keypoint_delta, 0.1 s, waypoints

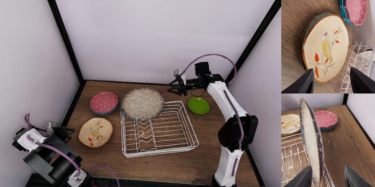R 176 582 574, -86 46 24, 26 -1 96, 39. L -350 730 361, 43 65 63, 49 -75 44, 44. Camera 859, 2 74 67, 100 -2 0

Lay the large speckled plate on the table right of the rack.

R472501498504508492496491502 L501500499499497503494503499
